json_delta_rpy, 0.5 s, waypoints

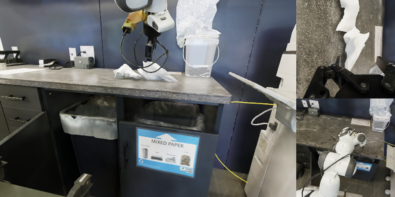R 738 -100 138, 63 16 -76, 77 -5 64, 88. Camera 35 -250 151, 93 21 -31, 23 -97 2

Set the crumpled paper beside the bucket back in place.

{"arm": {"position": {"x": 54.5, "y": 23.1, "z": -64.8}, "rotation": {"roll": 2.1, "pitch": 0.3, "yaw": 0.1}}}
